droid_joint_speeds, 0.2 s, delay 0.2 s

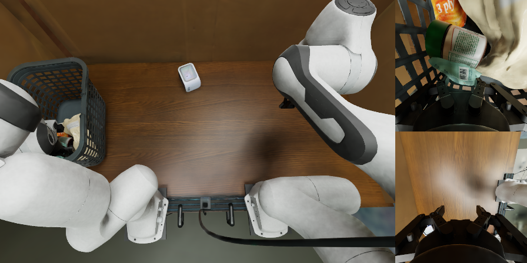R joints 0 -41 0 -153 0 113 46, 335 -260 332, 2 0 -100, -100 2 -2, 85. L joints 42 11 16 -149 32 152 -26, 195 627 66, -27 11 -96, 14 -98 -15, 63. Camera 7 38 907, 33 -1 -94, -4 -100 0

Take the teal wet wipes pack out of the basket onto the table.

[0.00, 0.00, 0.00, 0.00, 0.00, 0.00, 0.00, 0.00, -0.12, -0.47, -0.16, 0.17, -0.25, -0.71, 0.13, 0.65]
